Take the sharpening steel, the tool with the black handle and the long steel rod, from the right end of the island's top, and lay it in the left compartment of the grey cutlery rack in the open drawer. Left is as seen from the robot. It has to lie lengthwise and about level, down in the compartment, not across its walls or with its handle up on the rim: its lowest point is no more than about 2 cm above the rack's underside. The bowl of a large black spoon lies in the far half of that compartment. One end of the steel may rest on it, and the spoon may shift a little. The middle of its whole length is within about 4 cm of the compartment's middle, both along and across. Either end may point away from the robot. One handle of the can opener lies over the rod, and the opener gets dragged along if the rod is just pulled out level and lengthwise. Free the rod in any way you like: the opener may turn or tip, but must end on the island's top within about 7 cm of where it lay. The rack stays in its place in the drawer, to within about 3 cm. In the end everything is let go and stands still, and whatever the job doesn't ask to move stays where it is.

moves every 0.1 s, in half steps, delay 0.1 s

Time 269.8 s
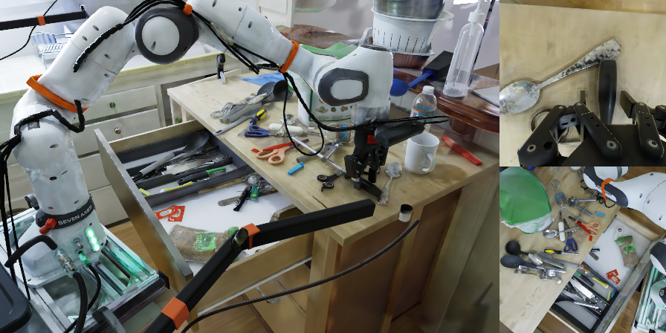C533 R579650453506599490417499444054e458553454

R496502497
R494500499
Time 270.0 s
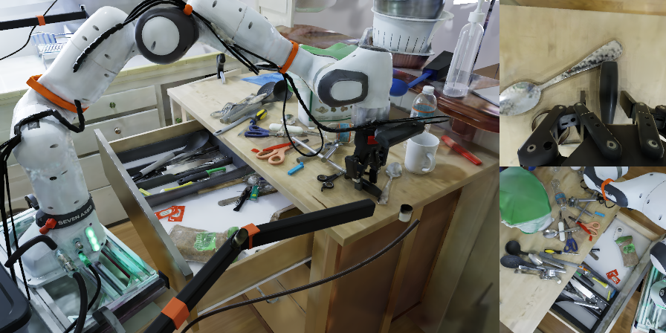C533 R579650453507599489417500444054e458553454

R492496499
R492492501
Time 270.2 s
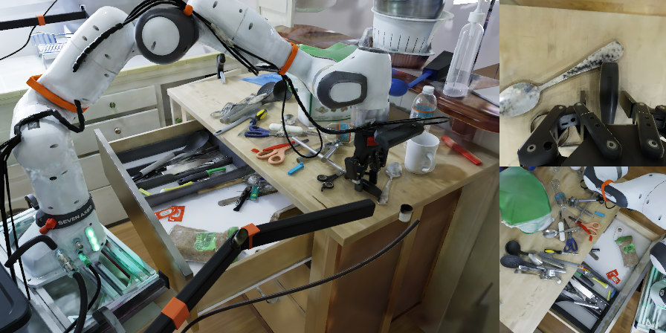C533 R579651453508599489418500443054e458553454

R494492501
R496492501
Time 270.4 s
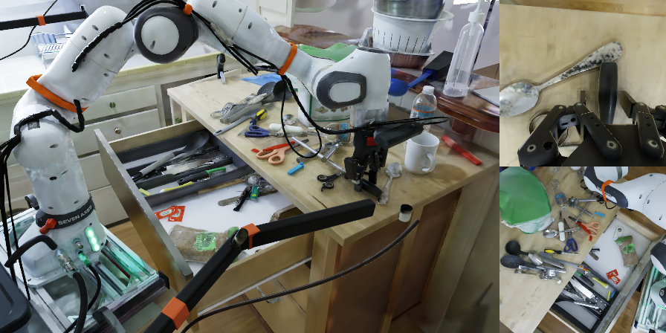C533 R579651453508599489418500443054e458552454

R496496501
hold
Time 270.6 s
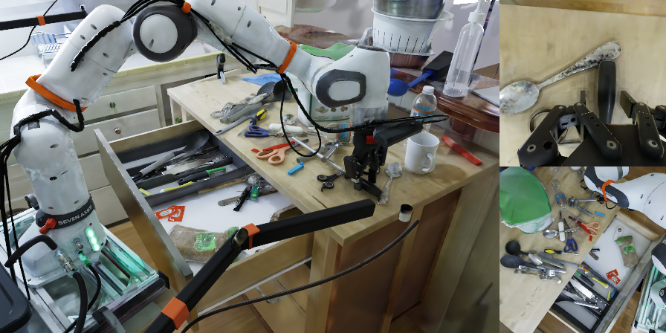C533 R578649453508599489418500443054e457552454

hold
hold
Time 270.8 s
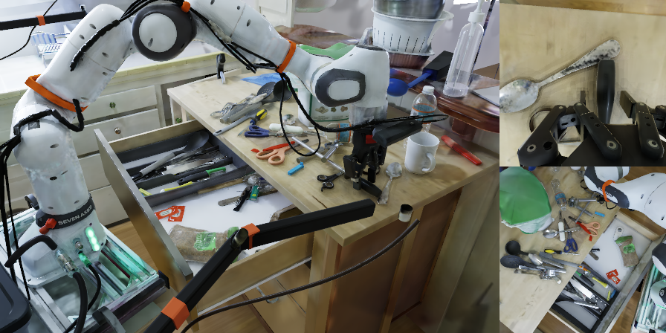C533 R578649453508599489418500443054e457551454

hold
hold
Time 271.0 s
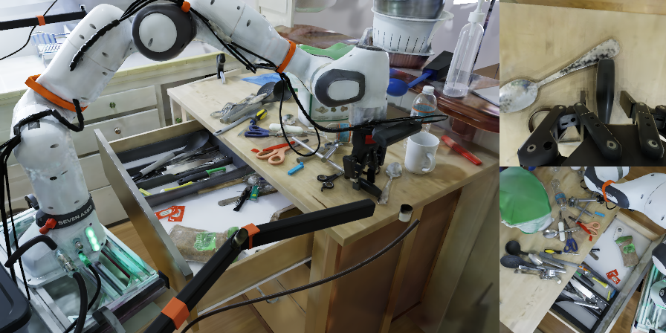C533 R578650453507599489418500443054e457551454

hold
hold
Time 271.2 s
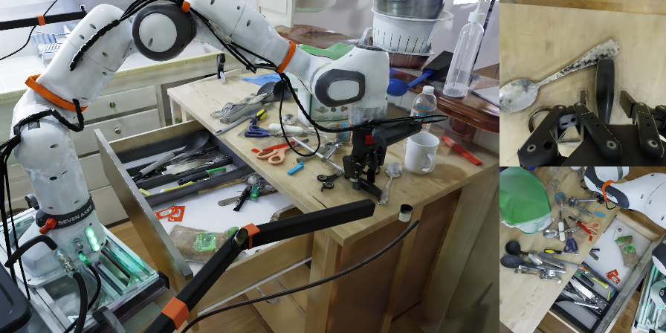C533 R578650453507599489417500444054e457551454

hold
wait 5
R504502499498500500460
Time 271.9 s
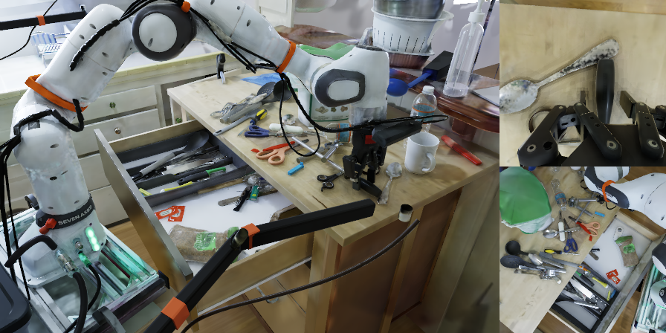C533 R578650453507599489417500444054e457551454

R504502499498500500460
R504502501500500500460
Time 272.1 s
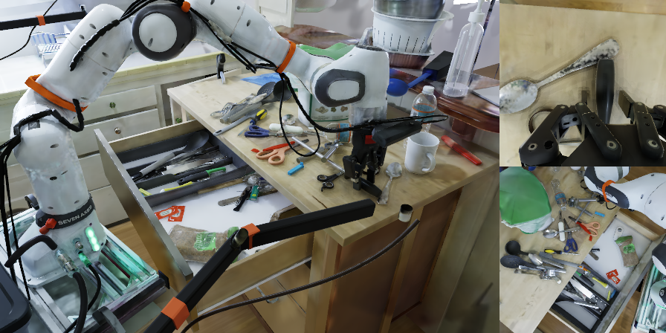C533 R578650453507599489417500444046e457551454

R504502501500500500460
R504502499500500500469
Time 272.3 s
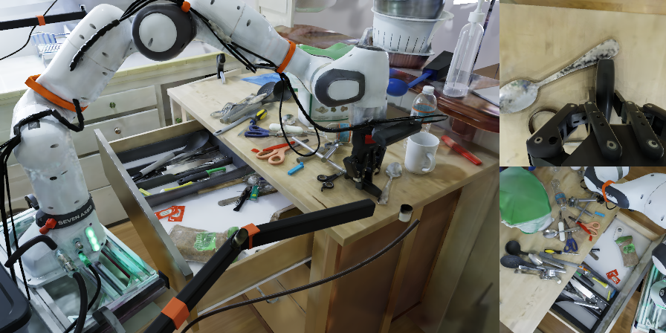C533 R578650453507599489417500444025e457551454

R504502499500500500475
R504502499500500500475
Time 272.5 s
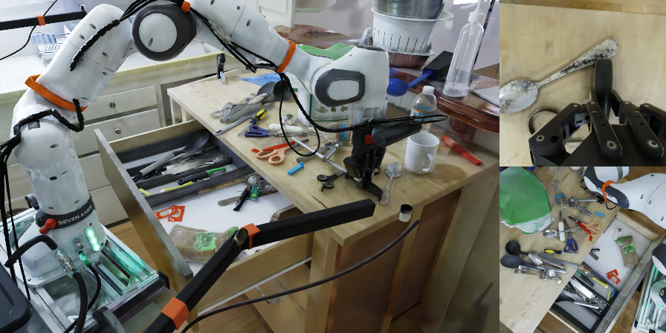C533 R578650453507599489417500444025e457551454

R504502499500500500475
hold
hold
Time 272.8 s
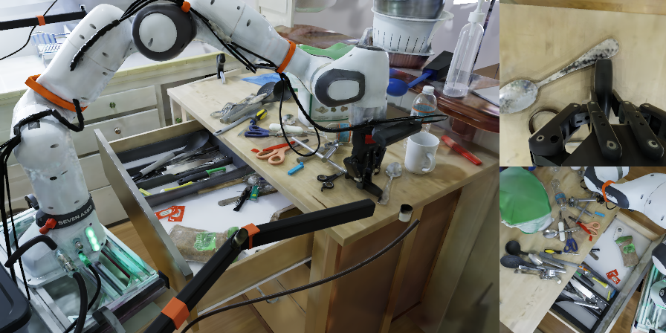C533 R578650453508599489417500444025e457551454

hold
hold
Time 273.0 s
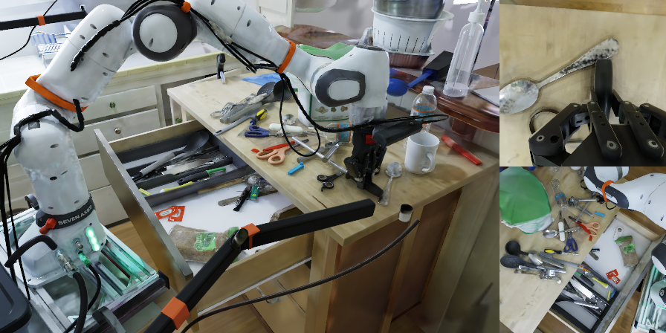C533 R578650453508599488417500444025e457552454

R498482500
R496462497
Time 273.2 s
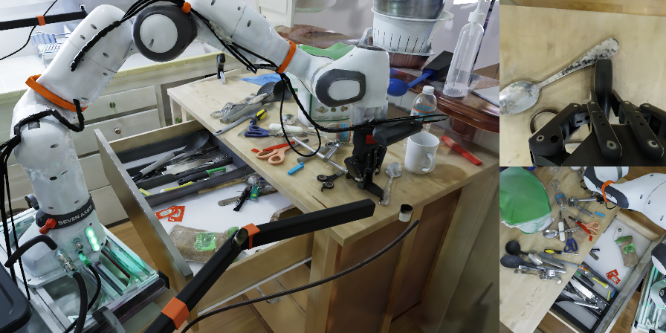C533 R578650453508599488417500444025e457552454

R494444497
R492426499
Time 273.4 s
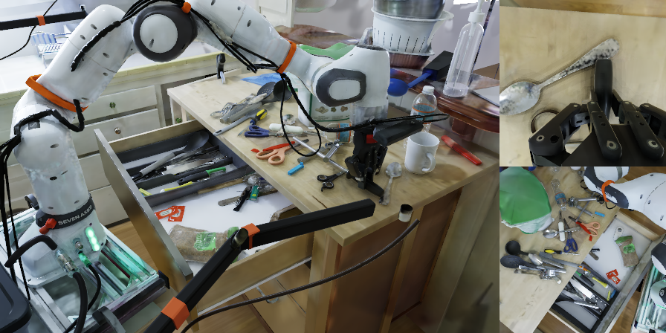C533 R579648452508599488417500444025e457552454

R480418495
R469412492
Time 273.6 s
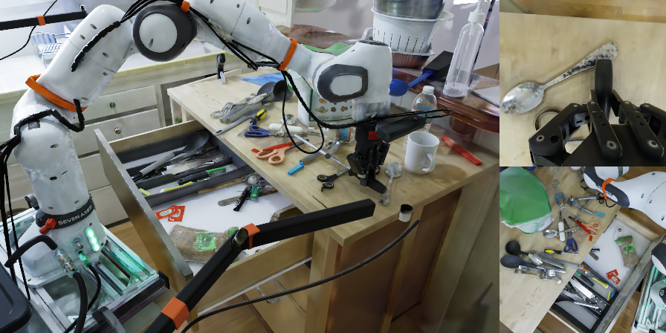C533 R580646452508599488417500444025e457551453

R450420479
R435428471
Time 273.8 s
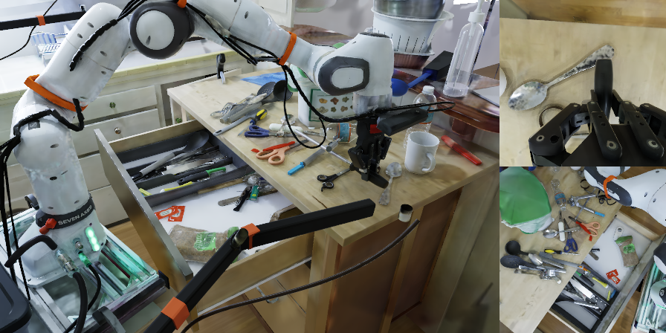C533 R580641452509599488417501444025e456550453

R418442464
R406450462
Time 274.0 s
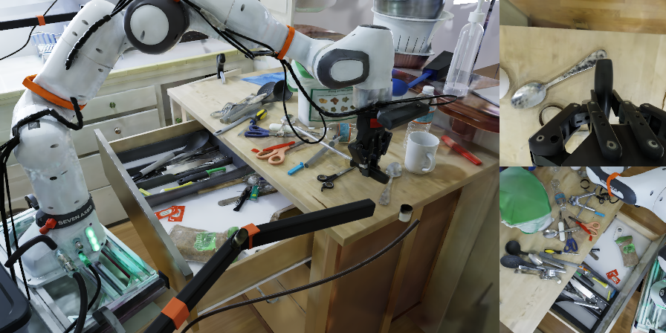C533 R577636448509599487416500445025e453546452

R404450466
R409452473504496503490
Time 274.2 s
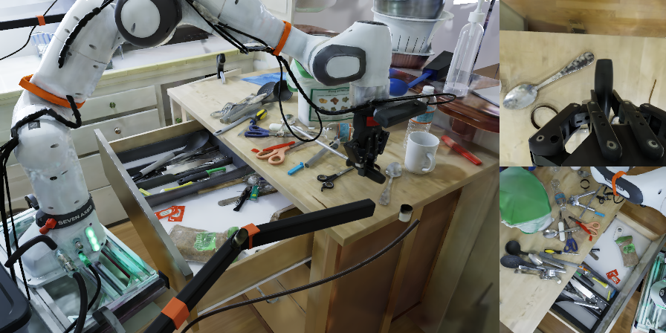C533 R574634445508599487416499446025e451543451

R420456481504494501490
R420448481502492500490
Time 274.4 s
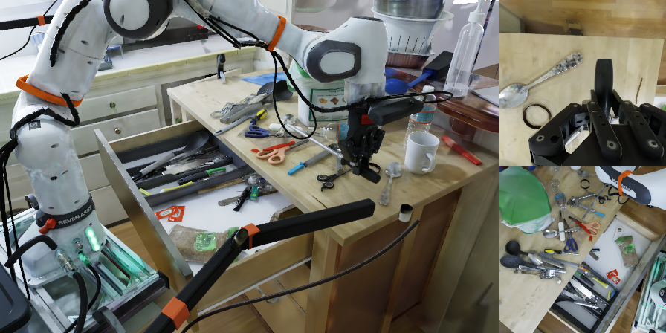C533 R569631442507599487415499447025e447538449

R419440476502492498490
R432450484502492498490
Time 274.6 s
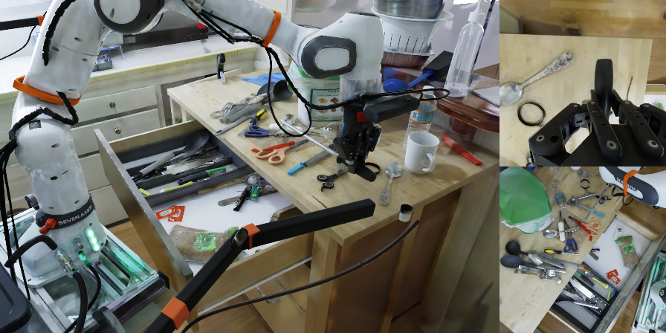C533 R565628440506599486416498447025e444534448

R444462494504492499490
R457478504504492499490
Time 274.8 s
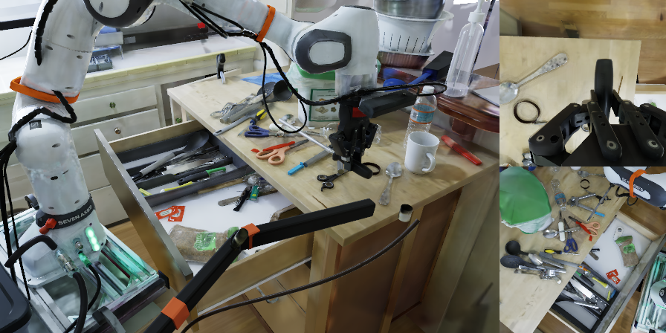C533 R563626439507599487415498447025e441532447

R467488507502492500490
R475492509502492500490
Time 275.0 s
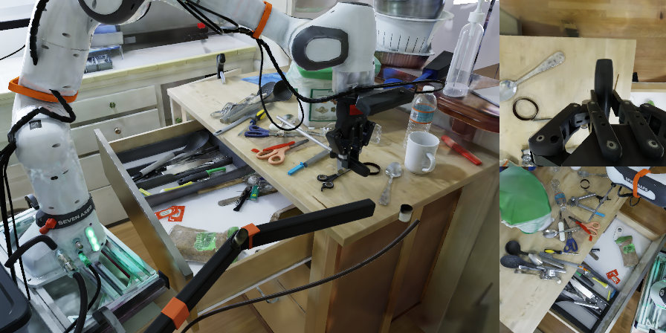C533 R562624439507599487415499447025e440531446

R477492507502492498490
R479490505502492498490
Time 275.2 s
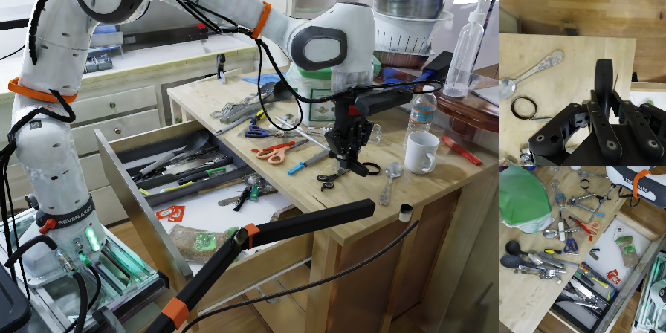C533 R561624439507599487416499446025e439530446

R482492501
R486496498
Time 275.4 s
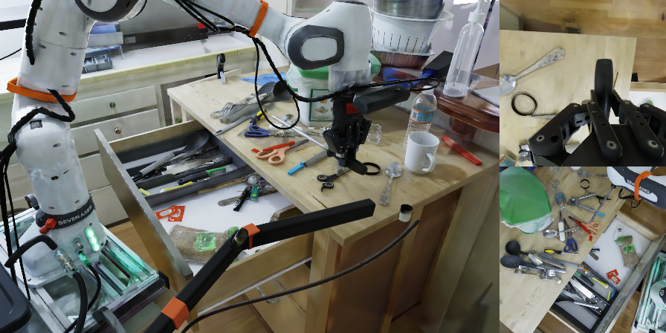C533 R559623440508599488417500444025e437529445

R492500499
R500504498
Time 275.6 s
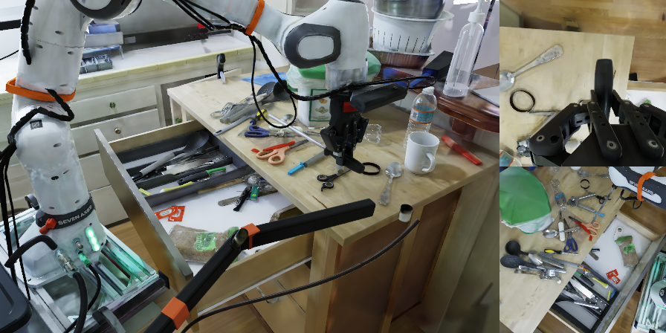C533 R558623440508599489418500443025e436528445

R504504499
R506504501
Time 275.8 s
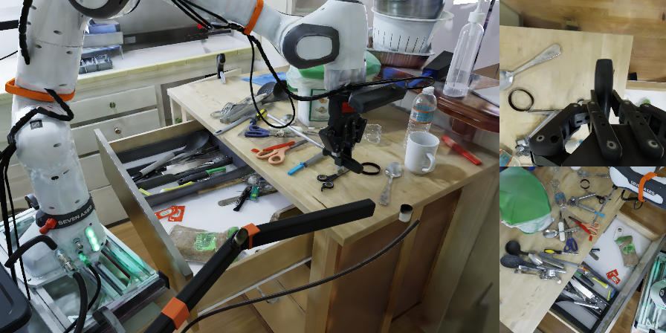C533 R558623439508599489418500443025e436528445

R506502501
R508502501
R506502499
R506502499
R506502499
R506502499
R506502499
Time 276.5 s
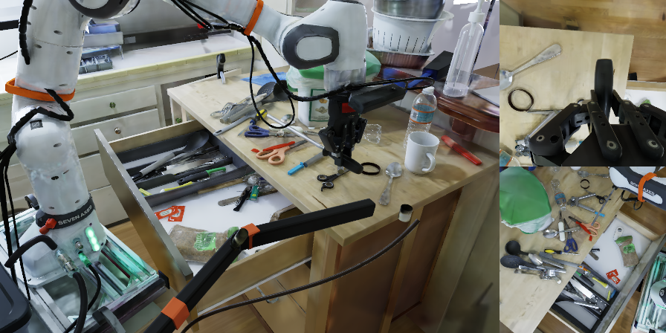C533 R558623440508599489418500443025e436528445

R506500499
R506498499
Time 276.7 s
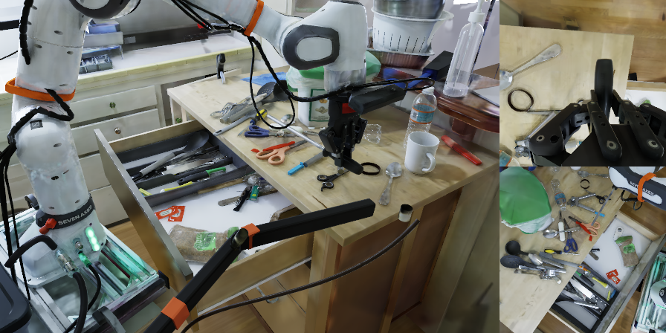C533 R558624440508599489418500443025e436528445

R504498499
hold
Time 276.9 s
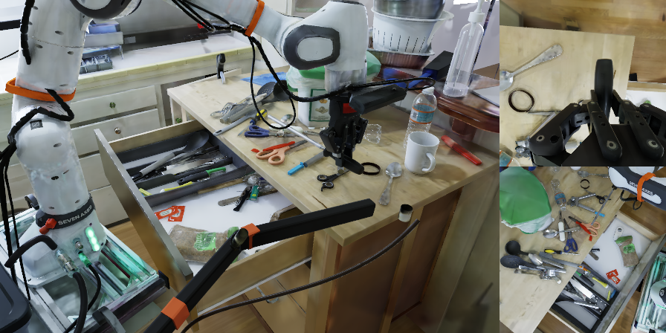C533 R559624440508599488418500443025e436528445

hold
hold
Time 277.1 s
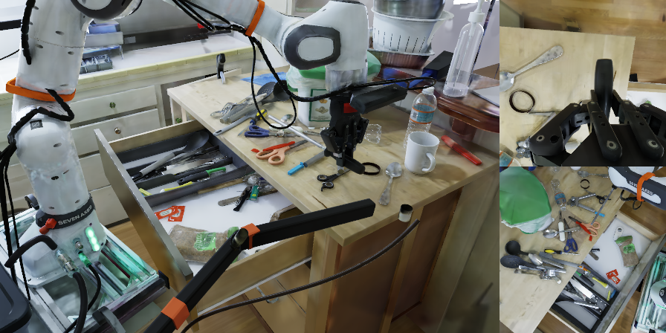C533 R559623439508599488418500443025e437528445

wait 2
R471500516500508502490
R445500531500512502490
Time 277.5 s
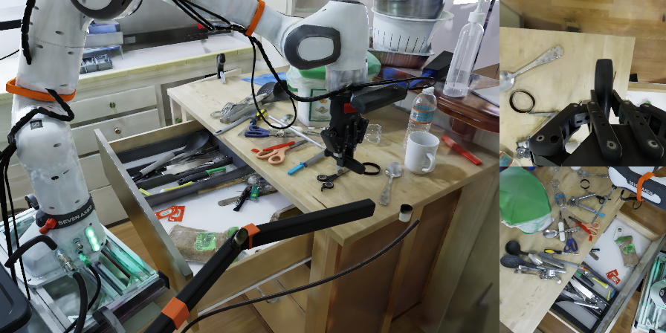C533 R559623439508599488418500443025e437528445

R421502545502518502490
R399500556502518502490
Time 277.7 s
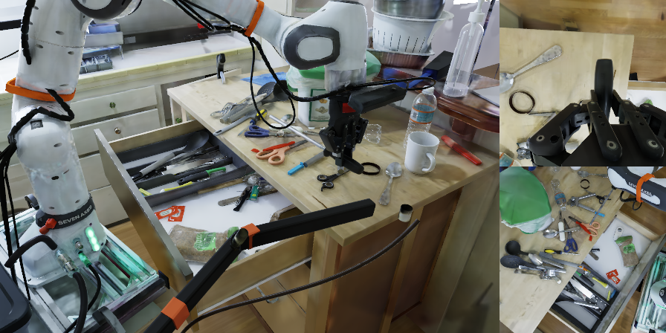C533 R558624441507599487416499446025e436528446

R387496559504520501490
R383492558504520499490
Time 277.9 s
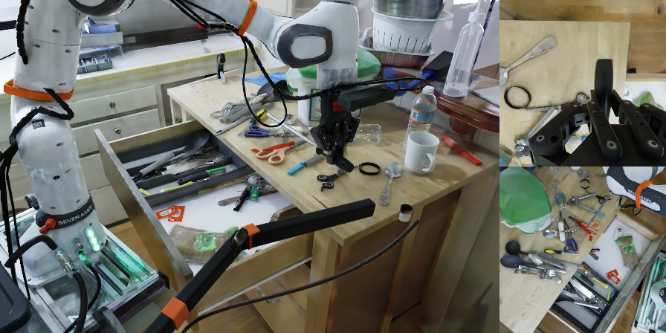C533 R551625446506599486413498450025e432525446

R381494556504520499490
R381494554505520497490
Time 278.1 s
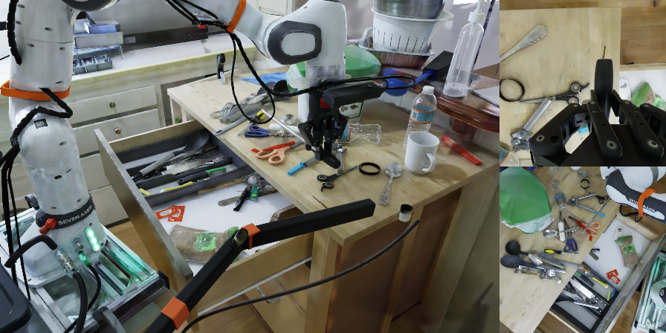C533 R546624449505599486411498454025e428524445

R383498554505520497490
R385498556505520497490
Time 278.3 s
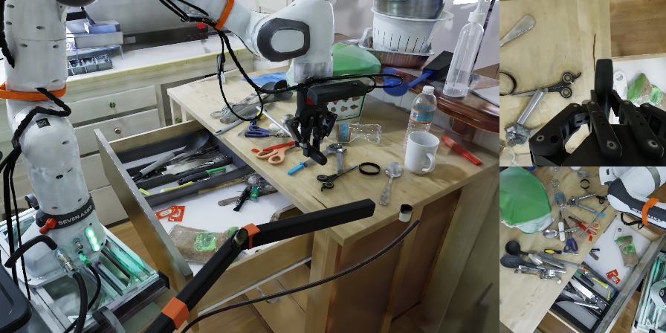C533 R539624452504599486409497458025e424521444

R387498559505518495490
R389498559505518495490
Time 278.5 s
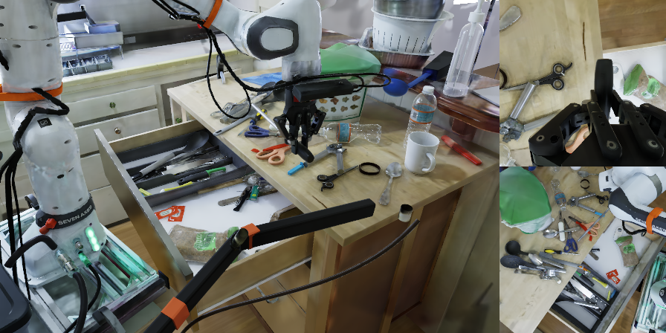C533 R531624457503599486407497464025e418519441

R389498559505518495490
R389498557505520495490
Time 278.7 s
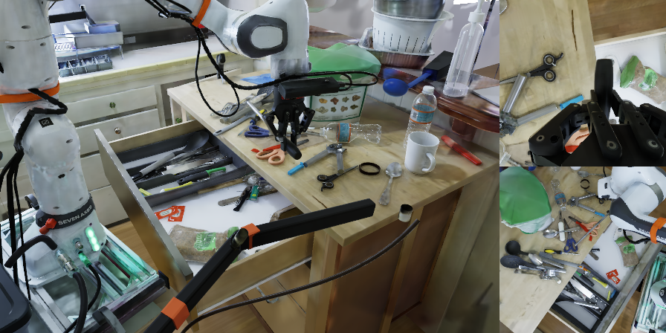C533 R526624460502599486406497467025e415518440

R389498555505520495490
R389498555505520497490
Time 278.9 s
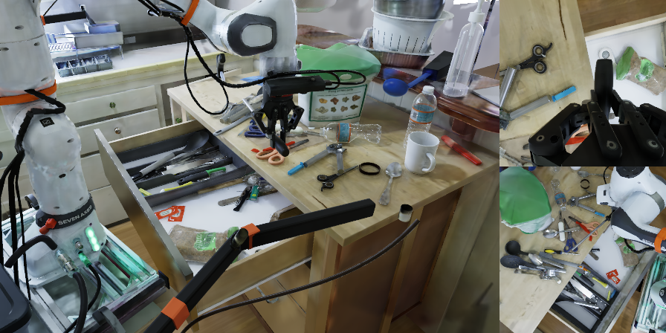C533 R519624464502599486404498472025e411516438

R389496553505518497490
R389496553505518497490
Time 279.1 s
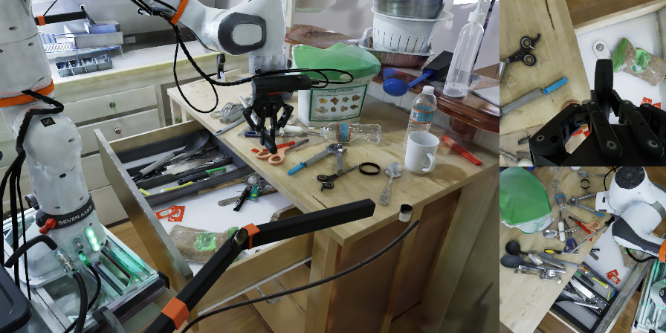C533 R513625468501599486403498476025e408515436

R388496551503518496490
R386496548503520496490
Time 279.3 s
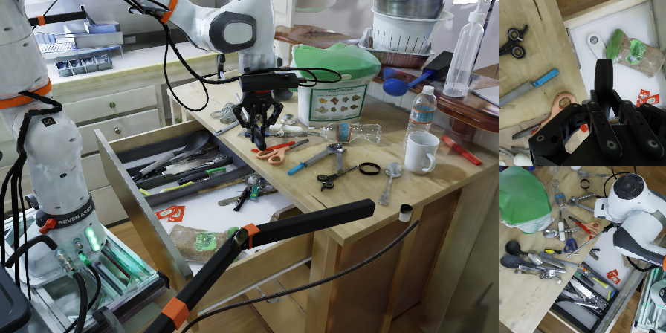C533 R505625473501599487402499482025e403515434

R386496546502520498490
R386494546500520498490
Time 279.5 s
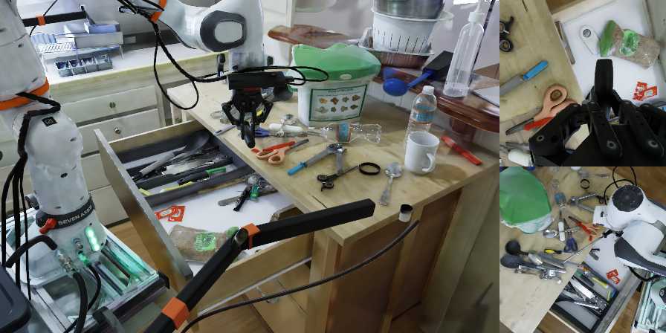C533 R500625476501599488401499485025e401514433

R389494545500520498490
R388494547502520498490
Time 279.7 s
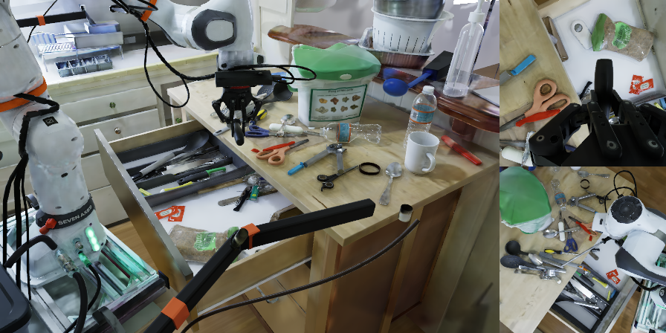C533 R494625480501599487401499490025e398514431

R389496545502520498490
R389496545502520498490
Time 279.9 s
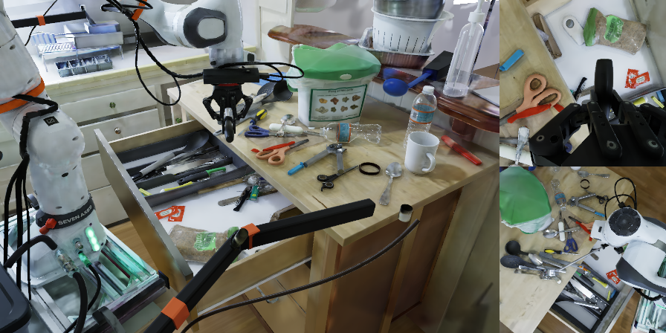C533 R487625484501599487400500494025e395514430

R386498546504520501490
R386498548504522501490
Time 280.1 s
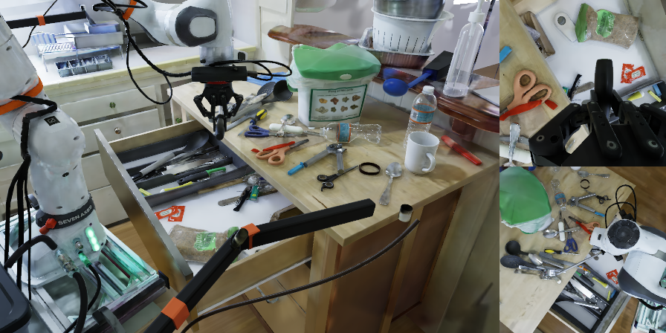C533 R481625487501599487400500498025e393514428

R386498548504522501490
R388498547504522501490
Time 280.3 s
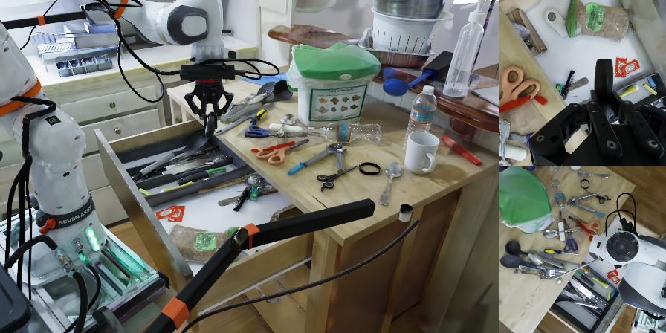C533 R475625491500599487400500503025e390514427

R389498545504522501490
R389498543504522501490
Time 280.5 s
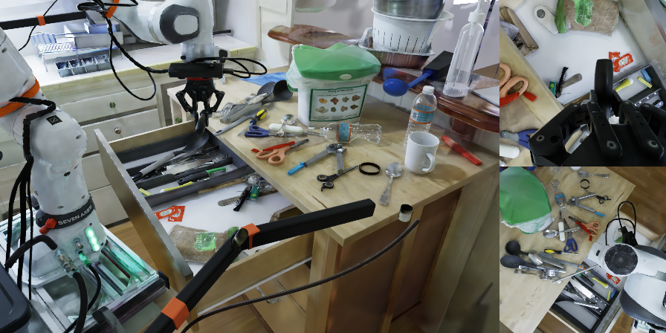C533 R468625495499599487400500508025e389514426

R391498543504522501490
R391498541502522500490
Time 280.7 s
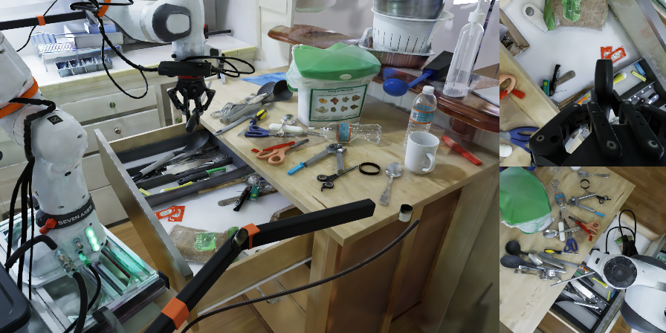C533 R461625499499599488401500513025e387514426

R391498541502522500490
R391498541502522500490
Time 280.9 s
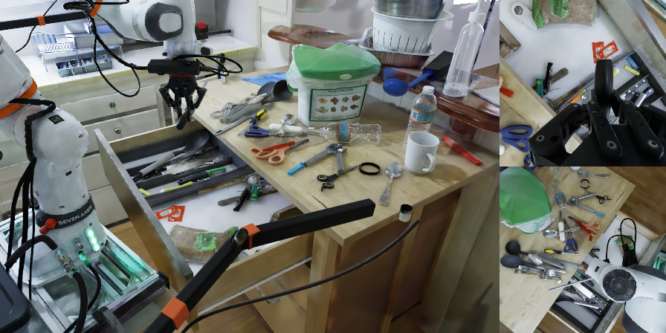C533 R455625503498599488402500517025e385514425

R393498541502522500490
R393498539502522500490
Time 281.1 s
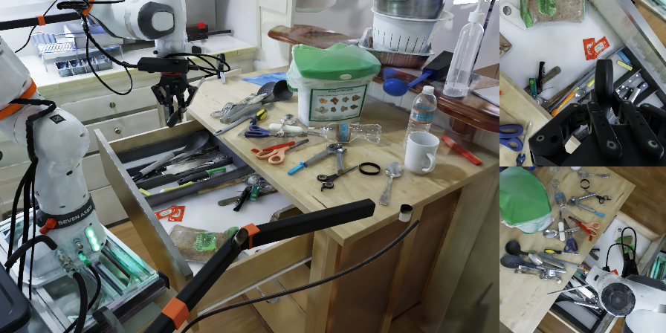C533 R448625507498599489402500522025e384514425

R400500534502520500490
R422500521502516500490
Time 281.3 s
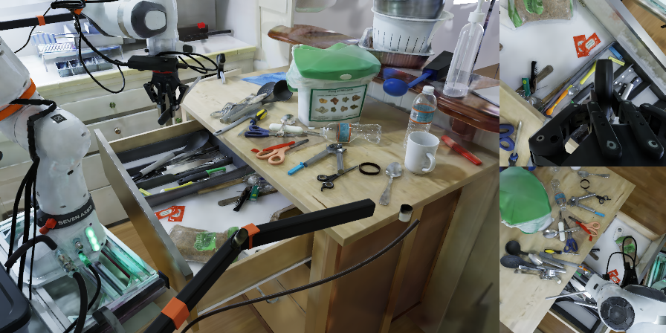C533 R441625511497599489404500526025e383514425

R433500517502514500490
R442500512502514502490
